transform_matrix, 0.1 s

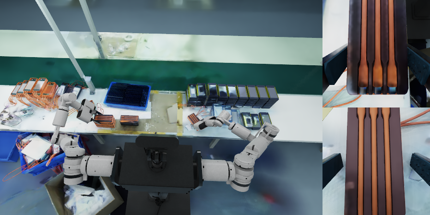R 475 -294 24, 43 27 -86, 54 -84 0, 94. L 442 488 96, -1 -50 -87, -100 1 1, 67. Camera -181 -25 1349, 51 2 -86, 4 -100 0
right matrix: 0.727 0.536 0.429 0.475 0.464 -0.844 0.268 -0.294 0.506 0.004 -0.863 0.024; gripper: 0.094
left matrix: -0.003 -1.000 -0.012 0.442 -0.868 0.008 -0.496 0.488 0.496 0.009 -0.868 0.096; gripper: 0.067

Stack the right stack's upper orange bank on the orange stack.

right matrix: 0.724 0.538 0.432 0.474 0.466 -0.843 0.268 -0.294 0.508 0.008 -0.861 0.022; gripper: 0.053
left matrix: 0.004 -1.000 -0.009 0.441 -0.869 0.000 -0.494 0.488 0.494 0.010 -0.869 0.095; gripper: 0.094
